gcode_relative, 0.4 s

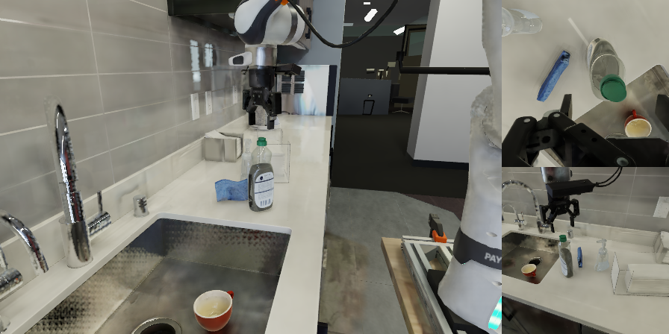R 476 -345 261, 0 -1 -100, -78 62 0, 83. Camera 287 548 427, 23 -93 -30, -97 -24 0

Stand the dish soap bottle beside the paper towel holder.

G91 G1 X-1.2 Y2.1 Z-42.6 A-0.1 B0.0 C0.0 S83.1
